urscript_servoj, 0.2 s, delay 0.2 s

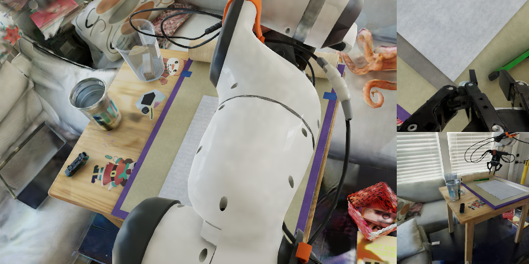R joints -27 33 13 -69 12 94 42, 675 -139 76, -2 36 -93, 86 48 16, 34. Camera 151 -179 724, 51 26 -82, 13 -97 -22
servoj([-0.4767, 0.5761, 0.2197, -1.2022, 0.2086, 1.6424, 0.7343])
rq_move(156)

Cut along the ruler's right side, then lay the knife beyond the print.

servoj([-0.5008, 0.5691, 0.2024, -1.2348, 0.3725, 1.7066, 1.0507])
rq_move(168)
